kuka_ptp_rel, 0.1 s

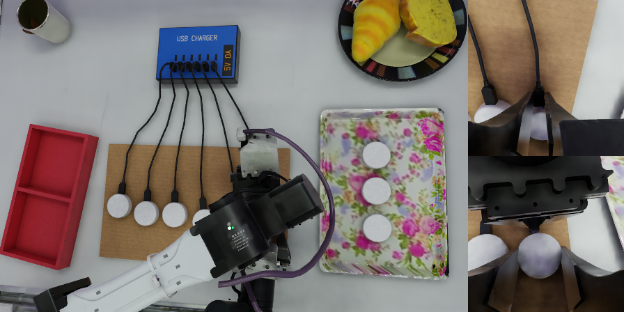R joints 62 99 13 55 62 27, 248 -139 24, 97 -6 -25, -6 -100 3, 49. L joints -60 150 141 -71 -23 -63, 296 -133 29, 41 5 -91, 9 -100 -2, 12. Camera 300 -206 705, 11 19 -98, 2 -98 -19

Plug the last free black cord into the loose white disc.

R: PTP_REL {A1 -0.04, A2 0.13, A3 0.05, A4 0.10, A5 0.04, A6 0.02}
R: GRIP(35.5)
L: GRIP(0.0)
